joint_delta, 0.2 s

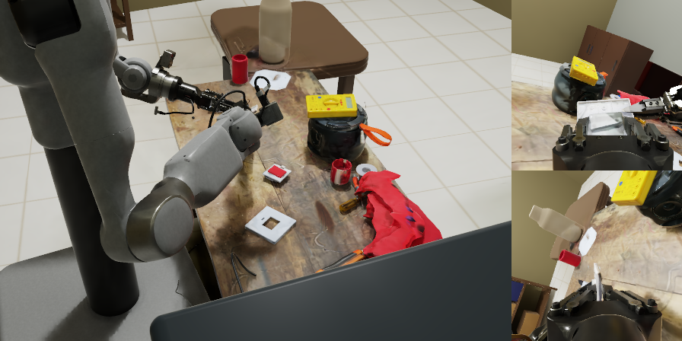R joints -54 62 -13 99 82 -28 7, 421 108 145, 41 81 -43, 25 -55 -80, 8. L joints 78 -40 1 -99 -57 -16 11, 416 152 132, 78 -57 -24, -47 -80 38, 50. Camera -45 -995 908, 32 72 -62, 92 -40 0

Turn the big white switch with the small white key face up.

R500501500503501500504492 L500500500500500500500464
